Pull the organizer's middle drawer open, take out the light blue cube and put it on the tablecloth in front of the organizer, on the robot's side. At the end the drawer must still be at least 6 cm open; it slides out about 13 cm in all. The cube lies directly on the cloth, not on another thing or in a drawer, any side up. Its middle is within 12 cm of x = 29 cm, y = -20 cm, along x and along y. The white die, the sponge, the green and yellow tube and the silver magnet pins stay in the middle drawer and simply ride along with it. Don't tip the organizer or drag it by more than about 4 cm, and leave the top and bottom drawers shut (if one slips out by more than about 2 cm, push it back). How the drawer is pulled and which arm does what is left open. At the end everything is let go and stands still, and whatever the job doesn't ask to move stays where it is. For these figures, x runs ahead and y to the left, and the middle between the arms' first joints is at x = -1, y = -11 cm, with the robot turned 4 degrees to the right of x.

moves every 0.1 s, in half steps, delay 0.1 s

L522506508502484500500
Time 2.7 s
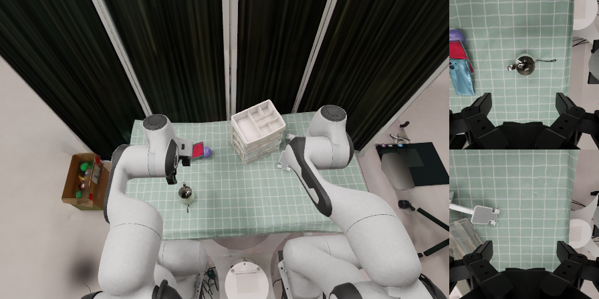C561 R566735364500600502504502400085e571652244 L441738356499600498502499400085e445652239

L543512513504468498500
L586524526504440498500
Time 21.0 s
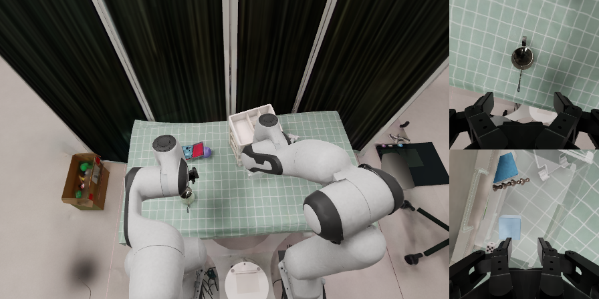C561 R528776386500600500564500424035e562645296 L447748347500600500594500534080e456659229

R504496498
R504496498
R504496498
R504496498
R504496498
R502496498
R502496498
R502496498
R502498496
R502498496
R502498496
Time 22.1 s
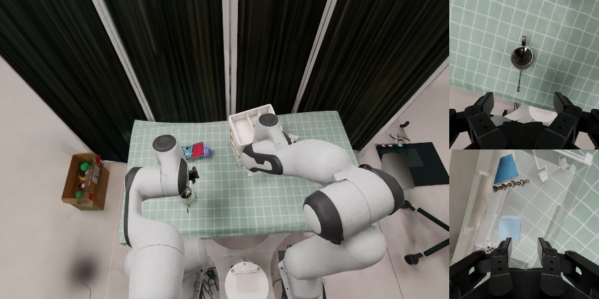C561 R529776386500600500565500424035e562645296 L447748347500600500594500534080e456659230

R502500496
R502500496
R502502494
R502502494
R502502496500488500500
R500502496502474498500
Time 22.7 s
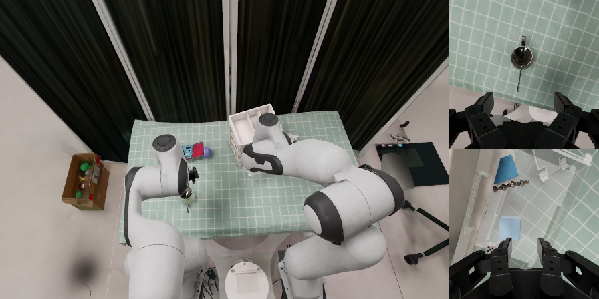C561 R529775386501600500565500424035e562645295 L447748347500600500594500534080e456659230

R500500498504450498507
R500500502504432496507
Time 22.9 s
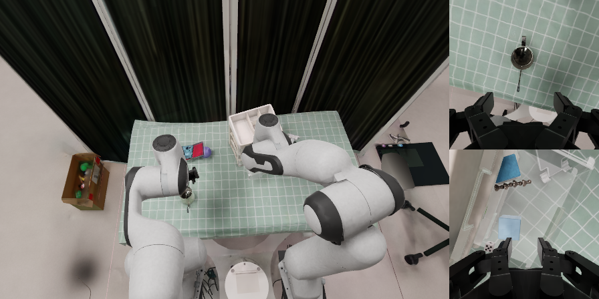C561 R529776386501600500570499429035e563645295 L447748347500600500594500534080e456659230

R498502504506420496510
R495502508508414499500
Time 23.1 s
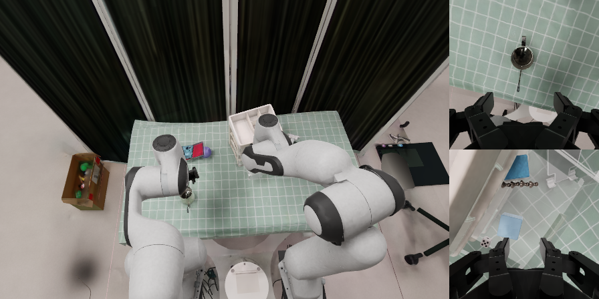C561 R530775386502600501582499443042e563645295 L447748347500600500594500534080e456659230

R493504510510412501507
R491506511512412501505
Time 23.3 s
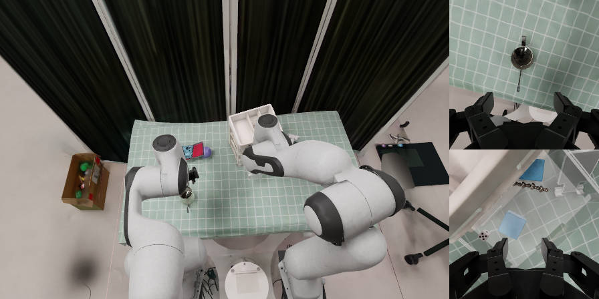C561 R530775386503600502593499463045e563645295 L447748347500600500594500534080e456659230

R491506513512412501508
R491506513512412501505
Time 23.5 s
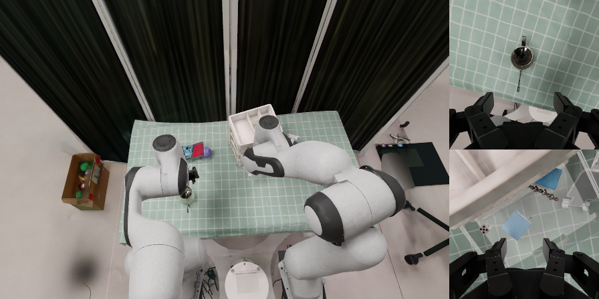C561 R530776387502600504598499480049e563645295 L447748347500600500594500534080e456659230

R489506515512412503507
R489506517512412505500
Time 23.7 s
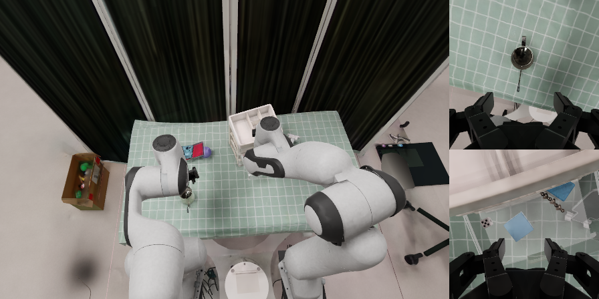C561 R530776388500600507600499509054e563645295 L447748347500600500594500534080e456659230

R487508517510420507506
R485510517508430507500
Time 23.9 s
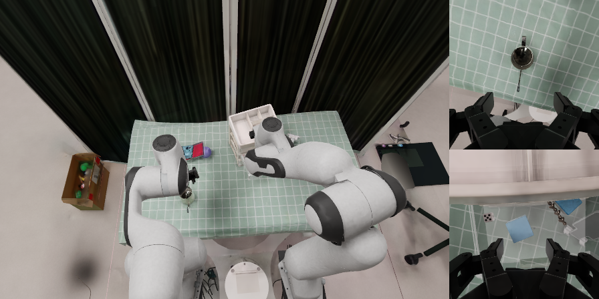C561 R530776390498600510595498532057e563645295 L447748347500600500594500534080e456659230

R483510515506446506500
R481512513504460506500
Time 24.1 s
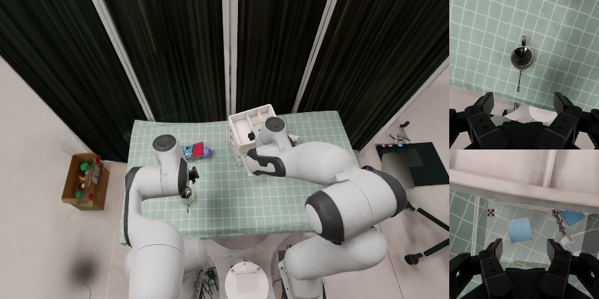C561 R531776390496599510587498549060e563645295 L447748347500600500594500534080e456659230

R479524511504478506500
R479534511502490506500
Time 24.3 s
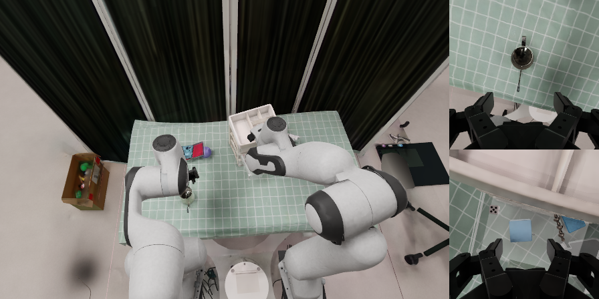C561 R531776391495599511581498558060e563645295 L447748347500600500594500534080e456659230

R479548513502496506500
R479562515
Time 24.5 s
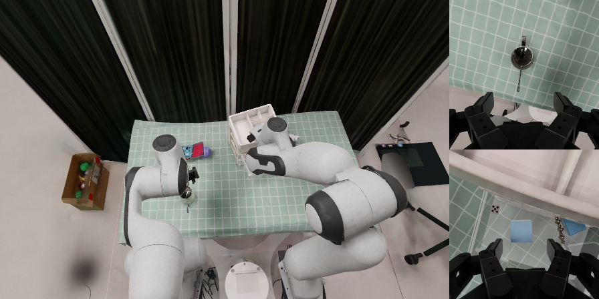C561 R530776391494599511580498560060e563645295 L447748347500600500594500534080e456659230

R479564517
R481562517
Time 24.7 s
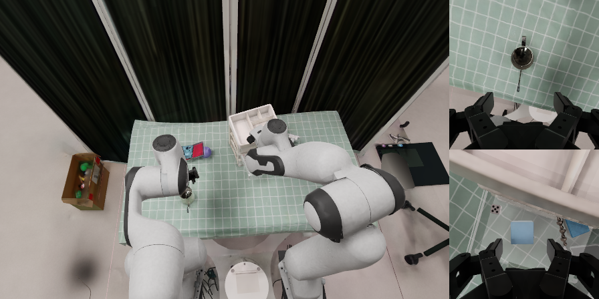C561 R530779391493599511579498561060e563646297 L447748347500600500594500534080e456659230

R481552515
R481542515
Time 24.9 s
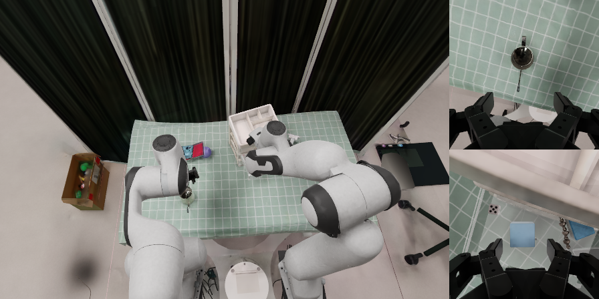C561 R530782391493599511579498561060e562646300 L447748347500600500594500534080e456659230

R481530517
R481524517
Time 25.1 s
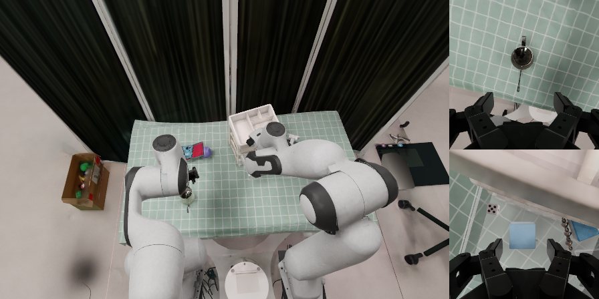C561 R530783391493599511579499561060e561647301 L447748347500600500594500534080e456659230

R481520517
R481520517
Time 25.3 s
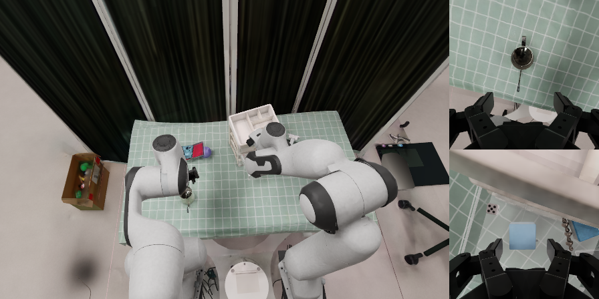C561 R530784391493599511579499561060e561647301 L447748347500600500594500534080e456659230

R481520517
R485520515
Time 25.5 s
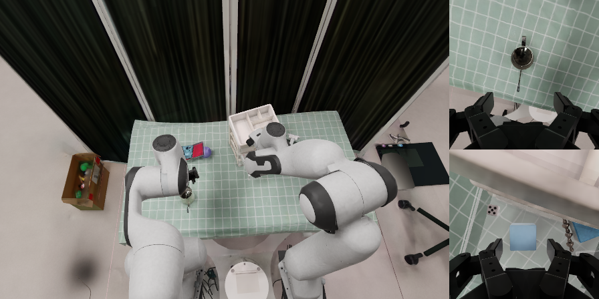C561 R529784391493599511579499561060e561647302 L447748347500600500594500534080e456659230

R489516513
R495510512
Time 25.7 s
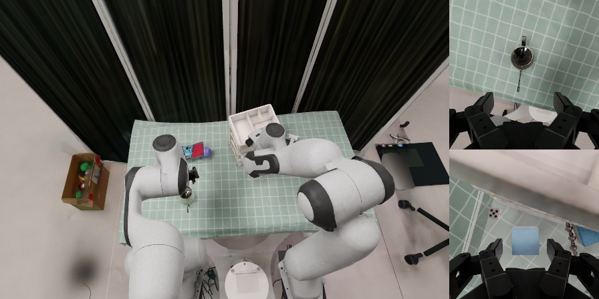C561 R528785392492599511579500561060e560647303 L447748347500600500594500534080e456659230

R497504508
R500498504
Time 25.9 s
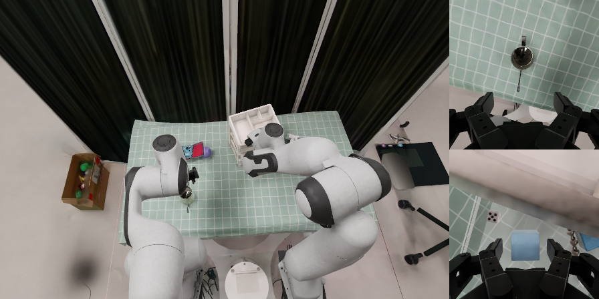C561 R528787393492599511579500561060e560648305 L447748347500600500594500534080e456659230

R500494500
R500494496
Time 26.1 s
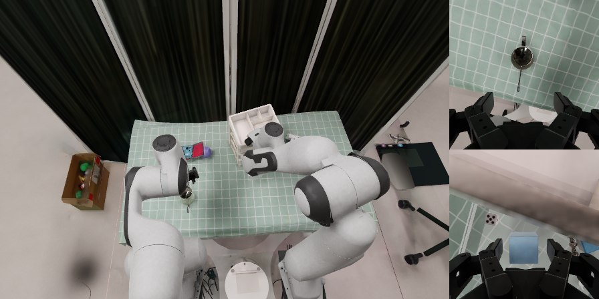C561 R527787393492599511580500561060e559648306 L447748347500600500594500534080e456659230

R500494494
R502494494
R502494494
R502494494
R502494494
R502494494
R502494494
R502494494
R502496494
R502496494
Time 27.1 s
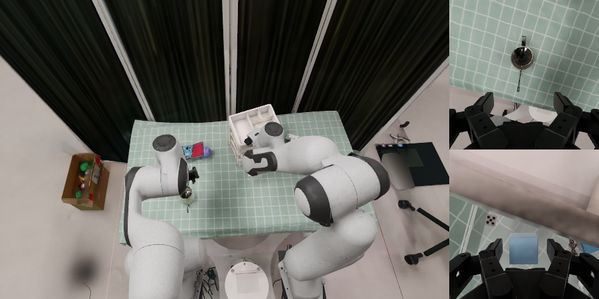C561 R527787394491599511579500561060e559648306 L447748347500600500594500534080e456659230

R503498492
R503500492
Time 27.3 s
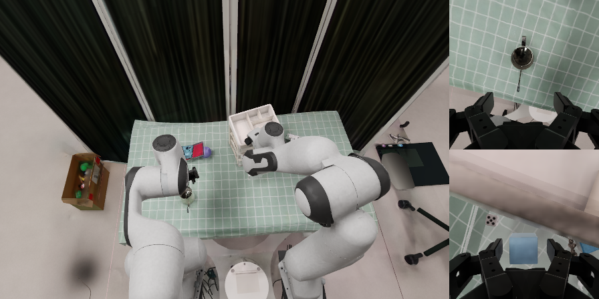C561 R527786394491599511579500561060e560648306 L447748347500600500594500534080e456659230

R502500494
hold
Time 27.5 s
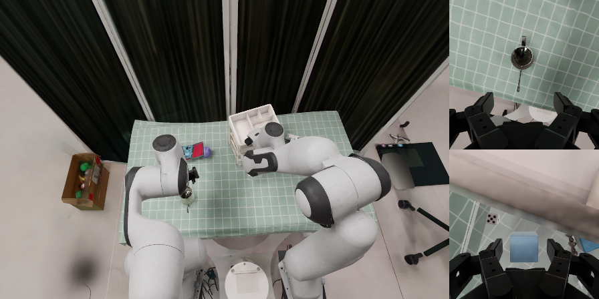C561 R528786393491599511579500561060e560648305 L447748347500600500594500534080e456659230

R500500500500500500461
R500498500500500500461
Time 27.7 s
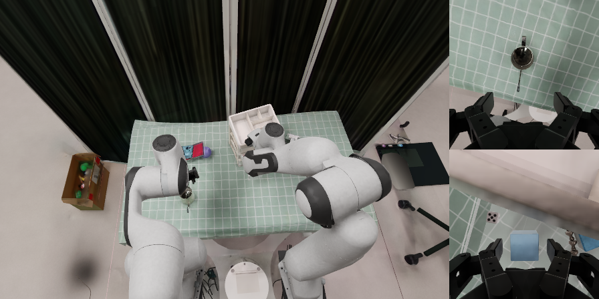C561 R528786393491599511579500561059e560648305 L447748347500600500594500534080e456659230

R500500502500500500462
R500500500500500500477
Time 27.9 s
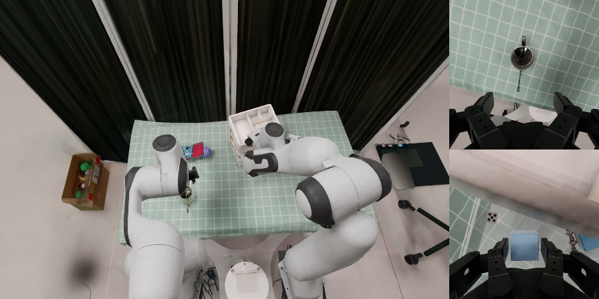C561 R528786393491599511579500561038e560648305 L447748347500600500594500534080e456659230

R500500500498500500490
R500500500498500500490
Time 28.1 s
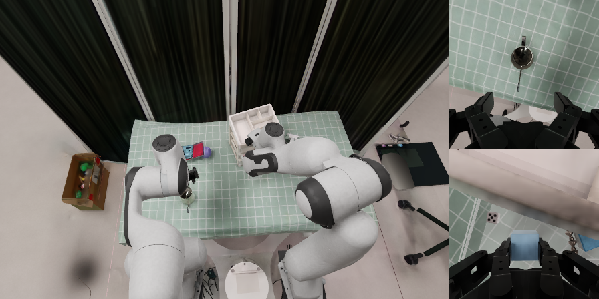C561 R528786393491599511579500561031e560648305 L447748347500600500594500534080e456659230

R500500502500500500490
hold
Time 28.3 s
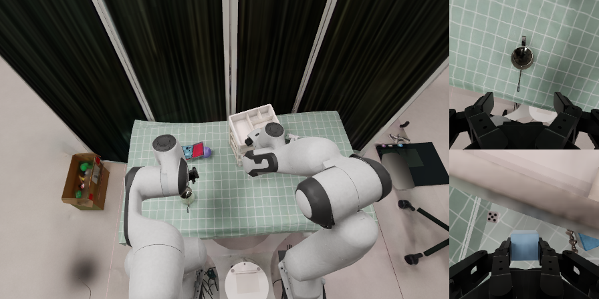C561 R528786392491599511579500561031e560648305 L447748347500600500594500534080e456659230

hold
R500484500
R502470496
R503434492
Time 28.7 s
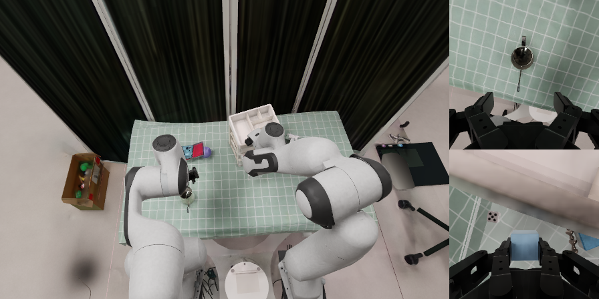C561 R528786392491599511579500561031e560648304 L447748347500600500594500534080e456659230

R505404488
R501390452
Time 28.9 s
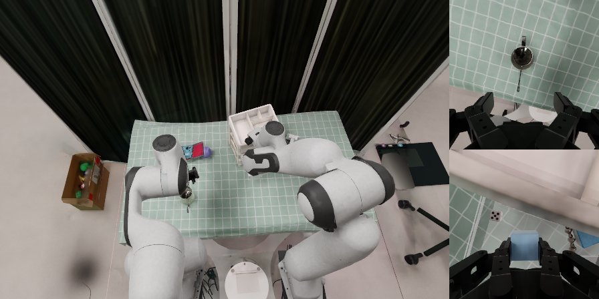C561 R528782392491599510579501561031e561647301 L447748347500600500594500534080e456659230

R498386416502502498490
R493420371
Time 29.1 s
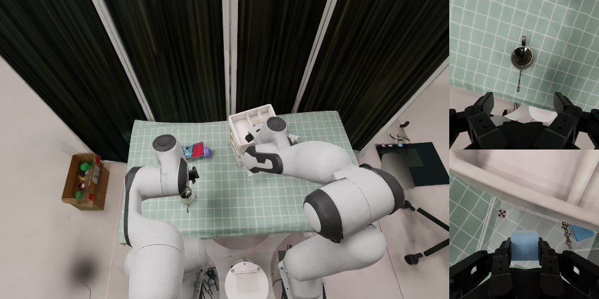C561 R527774390491599510579502561031e564645294 L447748347500600500594500534080e456659230

R485454339502504496490
R482502326502506496490
